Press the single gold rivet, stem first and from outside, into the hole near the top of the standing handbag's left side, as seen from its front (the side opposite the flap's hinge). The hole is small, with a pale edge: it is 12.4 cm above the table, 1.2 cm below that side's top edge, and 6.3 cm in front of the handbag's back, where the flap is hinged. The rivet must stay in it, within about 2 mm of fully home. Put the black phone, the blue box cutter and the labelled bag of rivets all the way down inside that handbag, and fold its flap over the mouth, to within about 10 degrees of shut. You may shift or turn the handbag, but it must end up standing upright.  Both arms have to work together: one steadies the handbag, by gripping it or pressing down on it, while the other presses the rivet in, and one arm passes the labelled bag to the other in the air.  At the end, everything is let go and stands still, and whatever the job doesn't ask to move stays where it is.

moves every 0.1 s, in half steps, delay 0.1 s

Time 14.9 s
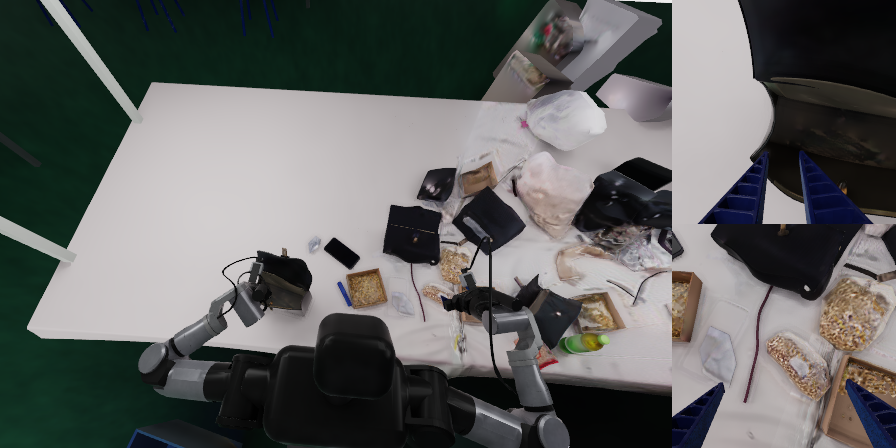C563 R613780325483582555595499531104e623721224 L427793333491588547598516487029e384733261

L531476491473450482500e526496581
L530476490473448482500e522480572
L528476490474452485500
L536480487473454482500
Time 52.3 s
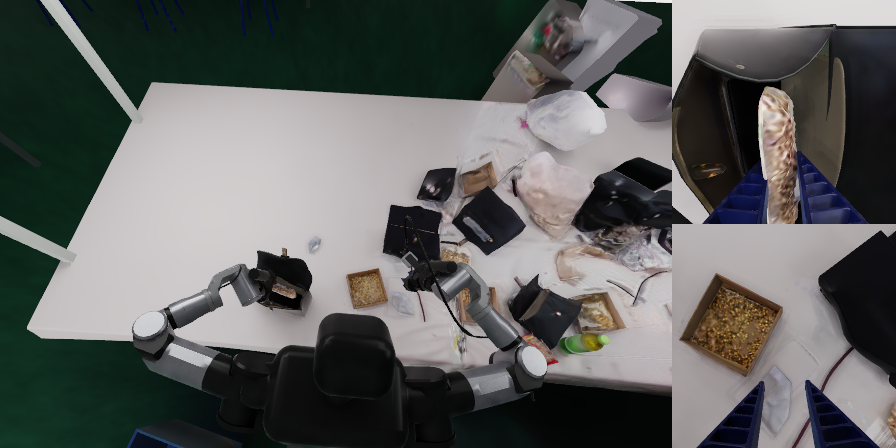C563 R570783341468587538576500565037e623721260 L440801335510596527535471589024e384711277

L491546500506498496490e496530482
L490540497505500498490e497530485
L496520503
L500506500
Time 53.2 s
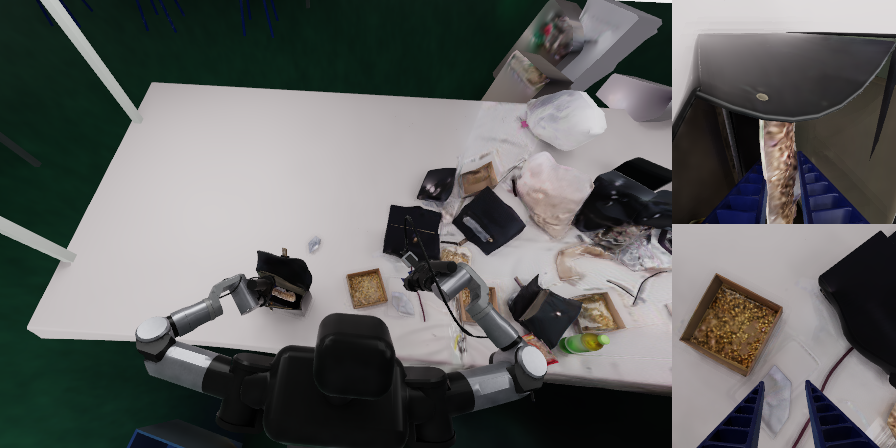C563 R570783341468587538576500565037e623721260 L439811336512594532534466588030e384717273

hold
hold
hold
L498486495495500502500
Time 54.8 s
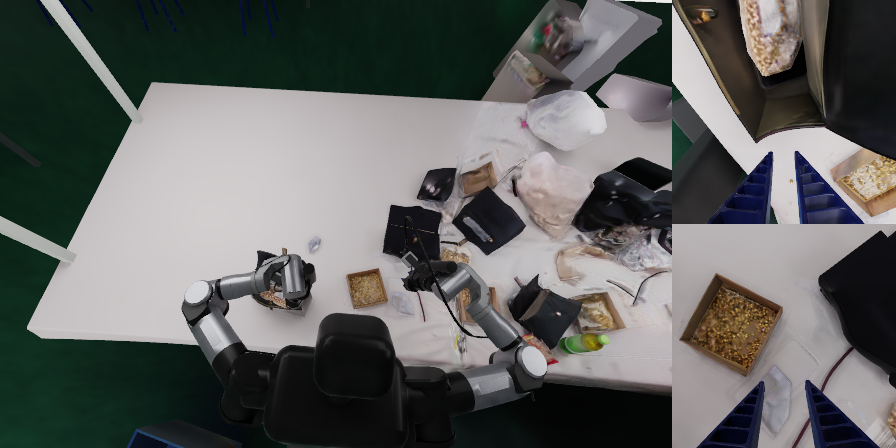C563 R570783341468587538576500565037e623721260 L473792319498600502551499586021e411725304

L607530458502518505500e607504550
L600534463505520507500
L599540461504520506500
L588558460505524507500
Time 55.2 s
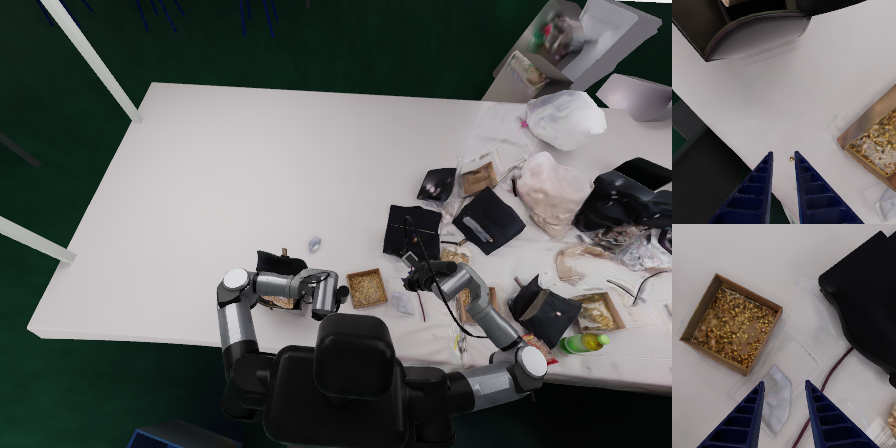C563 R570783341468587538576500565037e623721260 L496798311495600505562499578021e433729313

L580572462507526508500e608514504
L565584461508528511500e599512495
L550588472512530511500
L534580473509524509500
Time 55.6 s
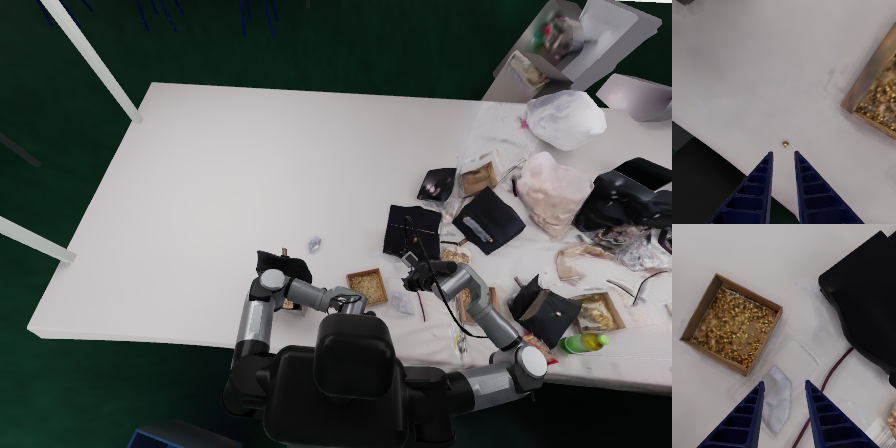C563 R570783341468587538576500565037e623721260 L512814303491599513576499565021e454734313

L524570479505518507500
L512554490502510505500
L500542496
L498524499
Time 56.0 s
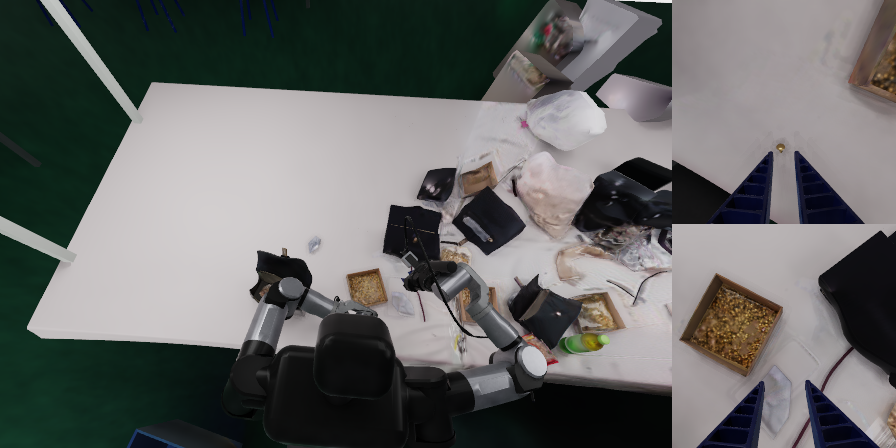C563 R570783341468587538576500565037e623721260 L517826300489598517583500556021e464740309

L499508497
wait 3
L500502496
L499502493500498500500
L500502491
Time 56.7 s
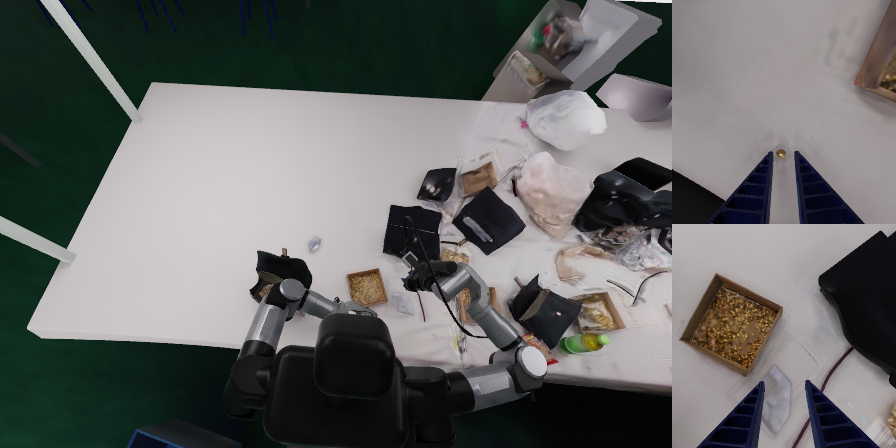C563 R570783341468587538576500565037e623721260 L517828300488598517583500556021e464741308

L499502493
L500504496
L499506497
L499506497
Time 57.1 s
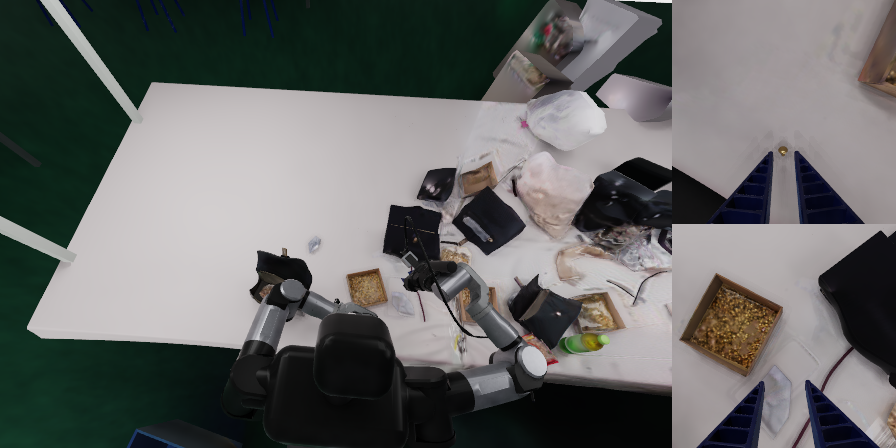C563 R570783341468587538576500565037e623721260 L517829299488598517583500556021e464741307

L499506497
L501506498
L500508500
L498508499
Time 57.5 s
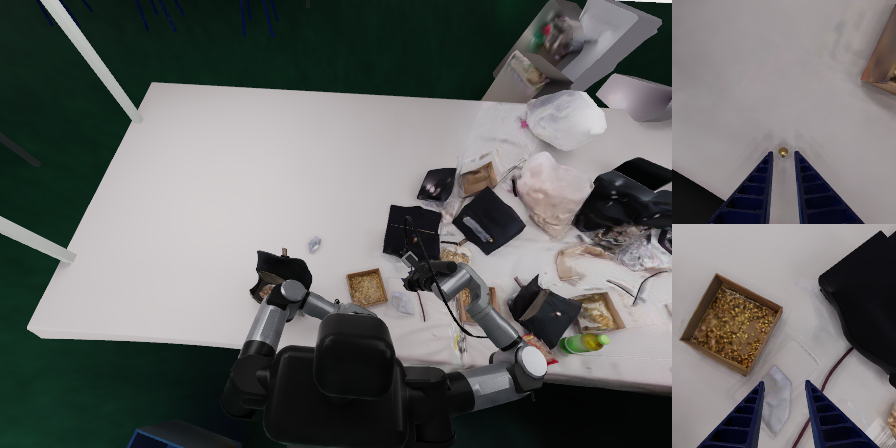C563 R570783341468587538576500565037e623721260 L517830299488598517582500557021e465742307

L499506497
L499506497
L500506500
L498508499
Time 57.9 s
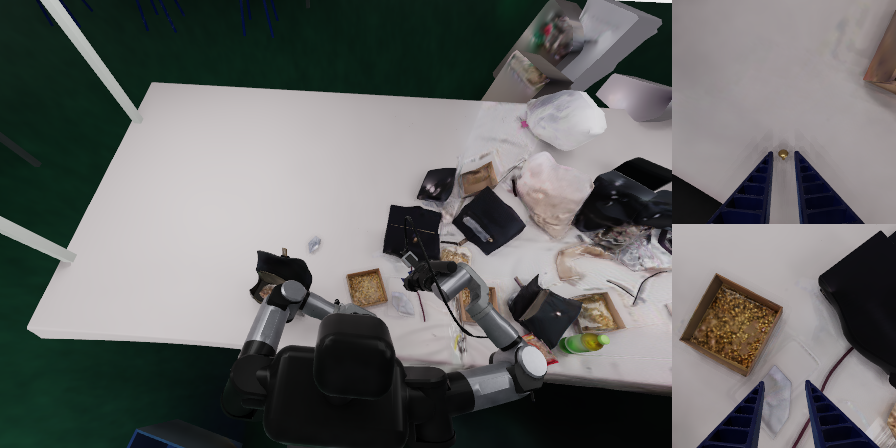C563 R570783341468587538576500565037e623721260 L517831298488598517583500557021e465742307

L499508497
L499506497
L500500500
hold
L500498500
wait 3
L500500500500500500480
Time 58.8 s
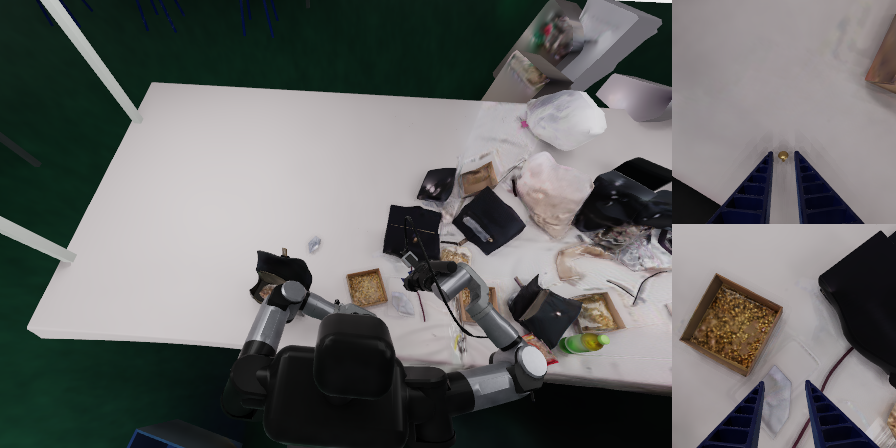C563 R570783341468587538576500565037e623721260 L517832298488598517583500556021e465743307

L500500500500500500480
L500500500500500500492
L500500500500500500494
L500500500500500500494
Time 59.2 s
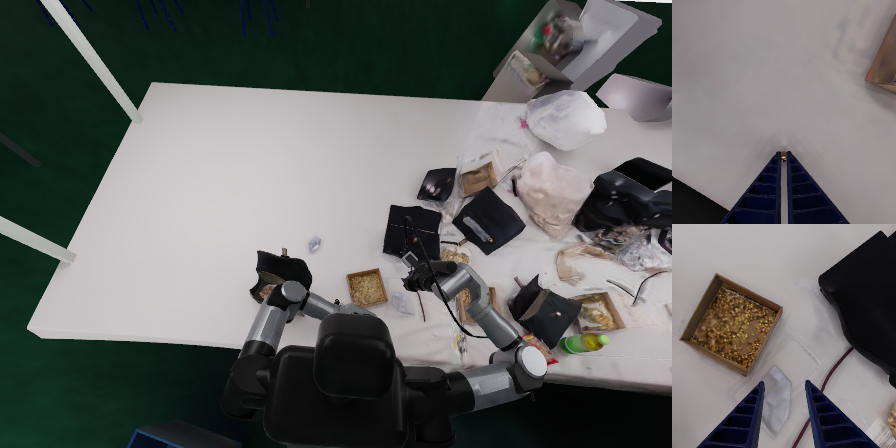C563 R570783341468587538576500565037e623721260 L517832299488598517583500557007e465742307

L500500500500500500494
L499486502500486500494
L499472506500474500494
R484500496501498503500 L499460511501468498494
R469500495501494503500 L496454512501464498494
R437502490501488503500 L473448518497478496494
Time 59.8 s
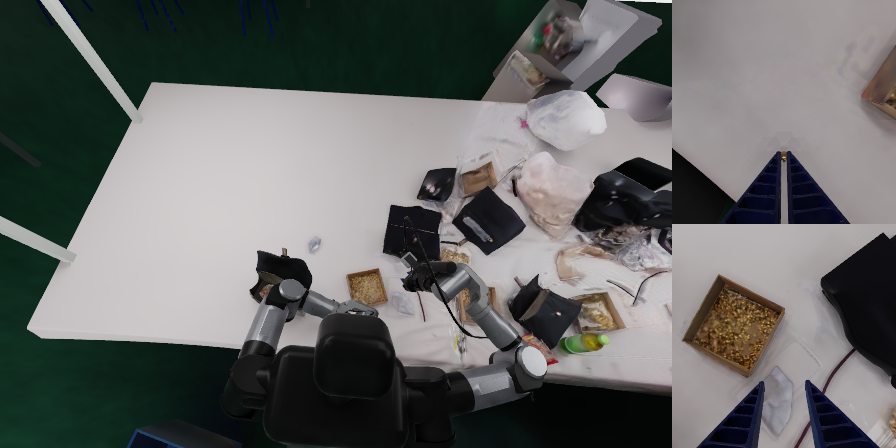C563 R569783341467586538576500566037e623721260 L517827300485598515572500569007e464741307

R414502488501484503500 L451444522496494495494e438456533
R392502483503480504500 L427434528494502495494e409442537
R384502481503478504500 L418426532494508490494
R377502477502476505500 L410426535494508490494
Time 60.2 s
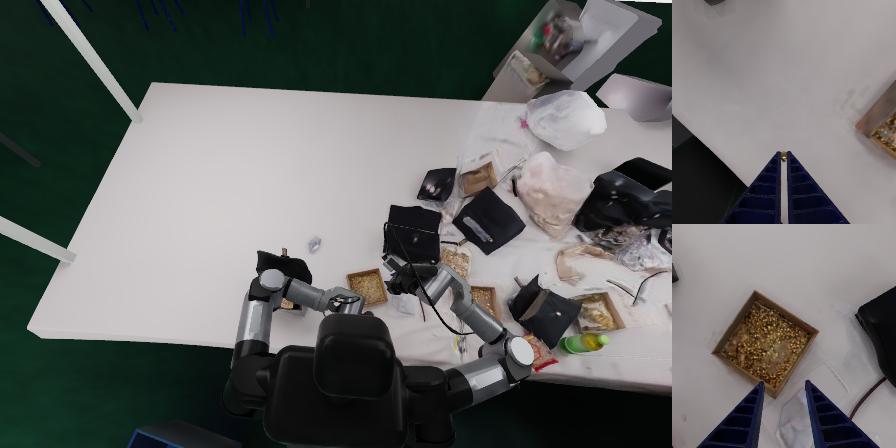C563 R553784339462585536569500573037e619726266 L507815304487599510566501575007e452733313

R379502478502476505500 L410426530494508490494
R379504477502476505500 L407436533496504491494
R379506474502476505500 L400444534496502494494
R380508472503478504500e431546548 L394458536496500495494
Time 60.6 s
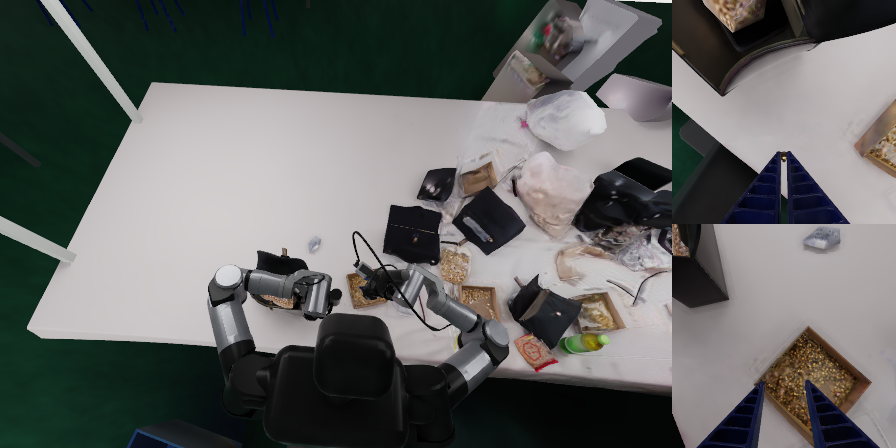C563 R524785334452583529553502585037e608736279 L484798312494600506570500571007e422720312

R382510471503478504500e426544543 L391466541
R382512467502478505500 L385478540498492499494
R385514466503478504500 L385484540498490499494
R385516461503478504500 L382490541500490500494e431476429
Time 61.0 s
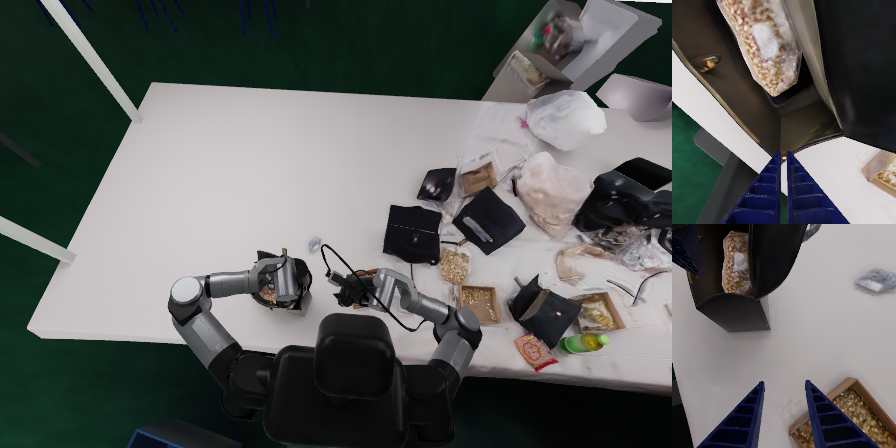C563 R502786329446581523541501591037e595743287 L464792320496600504570500572007e403710302

R387518462502478505500 L383492544500490500494e442480432
R387518462500478504500 L382494541500490500494
R389518463501480503500 L381492545502490501494
R398516466503482504500 L394500545
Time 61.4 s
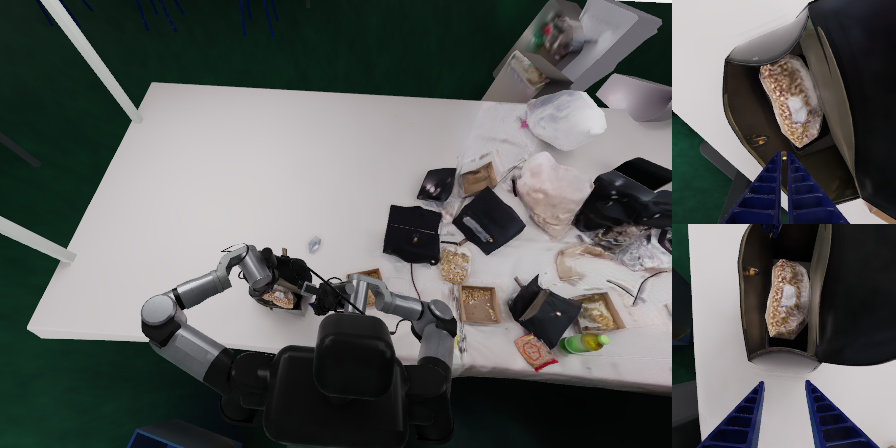C563 R475790320439578514524501597037e576748293 L436789330496600504566500575007e390704287

R413516469503484504500e429512507 L407506547500498500494
R437512479502488501500 L434508533
R454508485500492500500 L453508526499498502494
R478504495 L478506511e500514500
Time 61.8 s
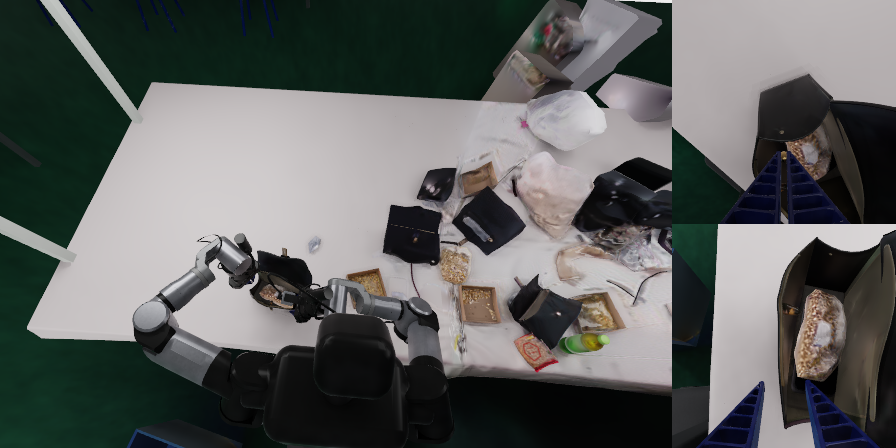C563 R459793314436577509514500599037e564750295 L420790338496600504565499576007e388702283

R494502499 L493504501
hold
hold
hold
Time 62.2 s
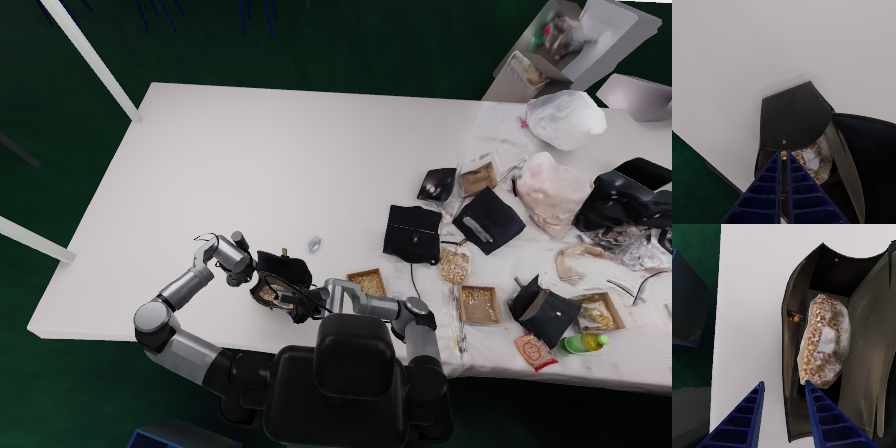C563 R457793314436577508513500599037e562750295 L418790339496600504565500576007e388703283

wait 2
R496514498
R492528498
R493544496
R492550498
R496546498500500500488e503502499
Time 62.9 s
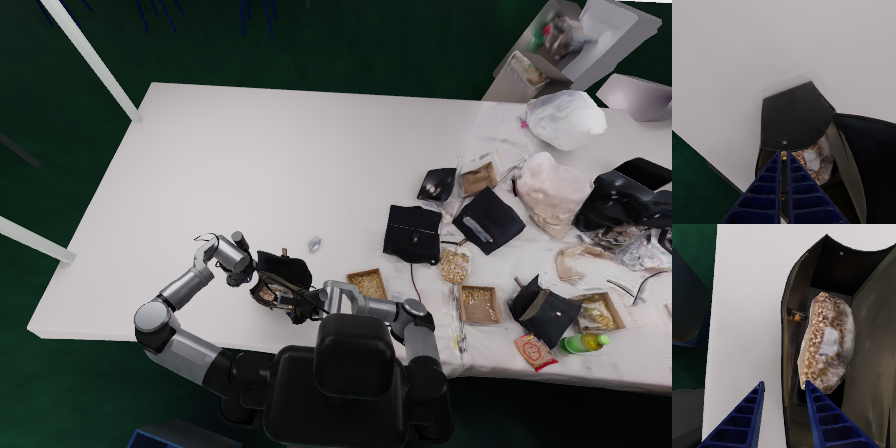C563 R456798314436576509513500599037e561752294 L418790339496600504565500576007e388704284

R499538497500500500488e505496503
R504520500499502497469
R504506502498502499475
R502500501500500500489
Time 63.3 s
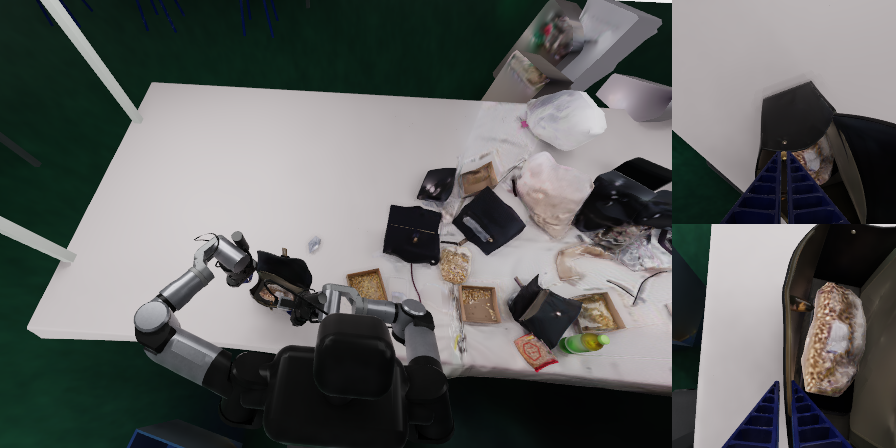C563 R455805314436577509513500599009e561752293 L418790339496600504565500576007e388704284

R501500498500500500495
R501500498500500500495
R501500498500500500495
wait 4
L499514502
L495528504
L495538502
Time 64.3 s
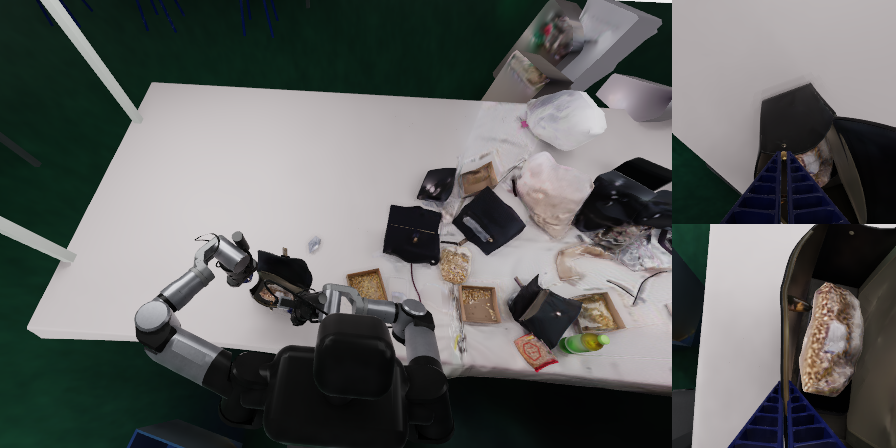C563 R455805314436576509513499599006e561752293 L418792339496600504565500576007e388704284

L497540501
L502534496
L503528495
L502514496
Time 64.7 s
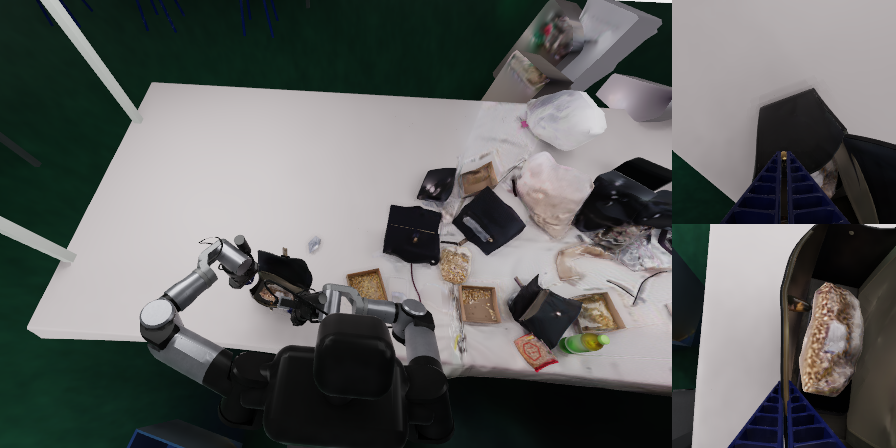C563 R455805314436576509513499599006e561752293 L417799339496600504565500576007e388708285

L501504498
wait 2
L503500499
L505502496
L507502495
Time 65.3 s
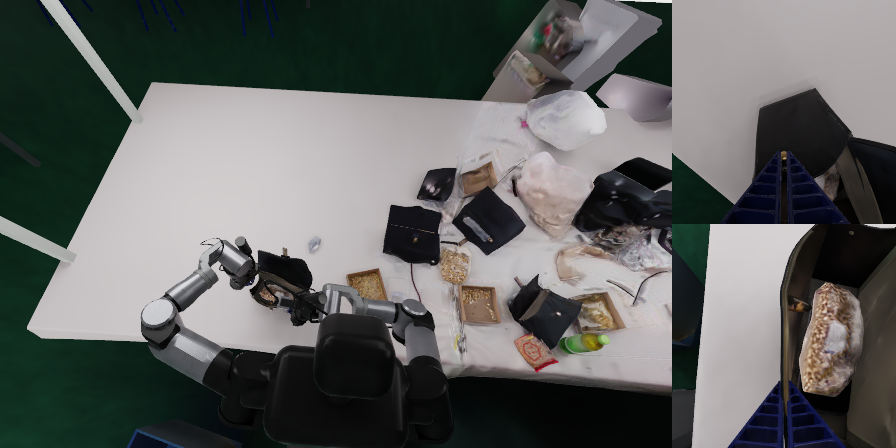C563 R455805314436576509513499599006e561752293 L418800339496600504565500576007e389708285

L505502494
L505502496
L502502496
L502502496
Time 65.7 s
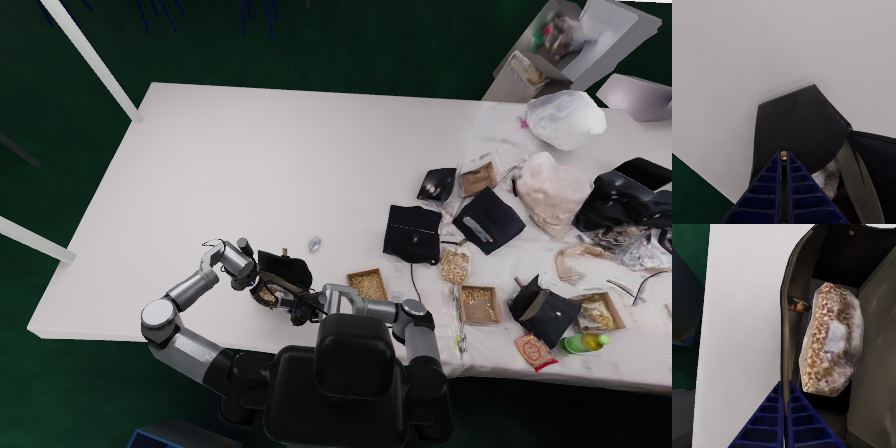C563 R455805314436576509513499599006e561752293 L419801338496600504565500576007e389708285

L505502496
L505502496
L503502495
L504504493
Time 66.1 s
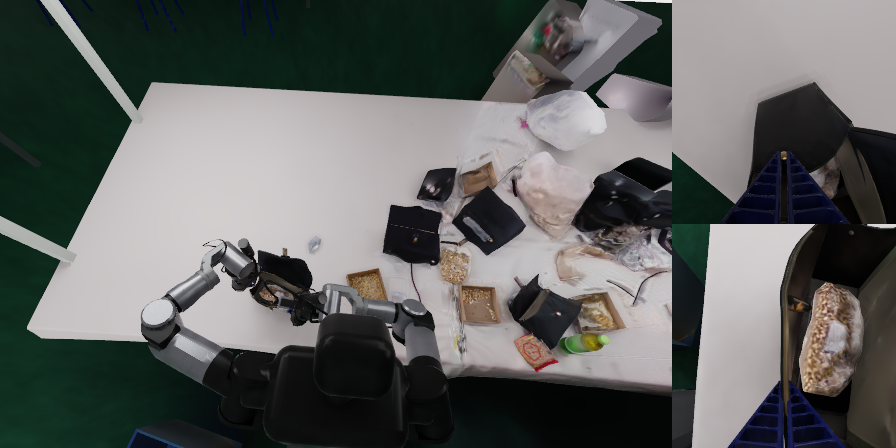C563 R455805314436576509513499599006e561752293 L420801338496600504565500576007e388708285

L505504496
L505504496
L505504494
L505504494
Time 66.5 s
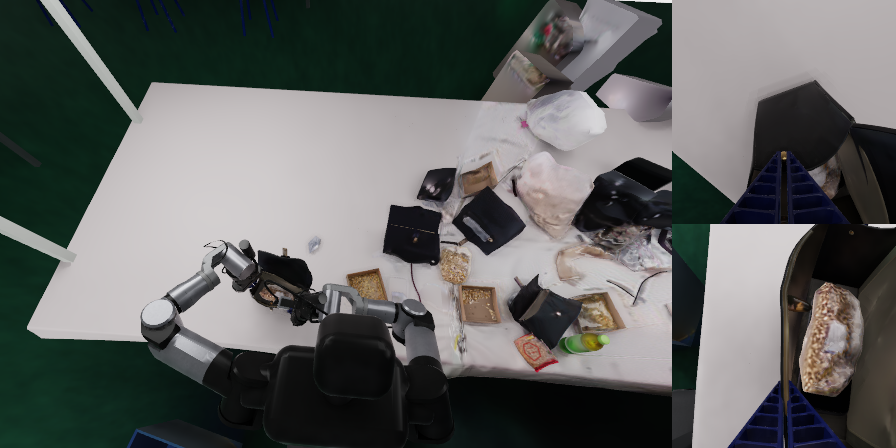C563 R455805314436576509513499599006e561752293 L420801337495600504565500576007e388708285

L505504494
L508504493
L508504493
L500500500500500500494
